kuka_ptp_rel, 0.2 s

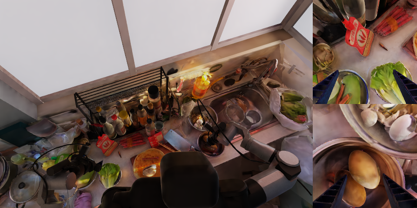R joints -39 -77 52 -111 -65 61 -81, 346 -312 55, 22 9 -97, 60 -79 6, 66. L joints 46 55 50 -132 88 67 114, 237 417 202, 51 -20 -84, -40 -92 -2, 103. Camera 40 55 1202, 46 -1 -89, -5 -100 -2

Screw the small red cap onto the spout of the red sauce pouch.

R: PTP_REL {A1 -0.99, A2 -4.10, A3 -2.05, A4 -4.02, A5 -3.75, A6 1.75, A7 0.60}
R: GRIP(64.9)
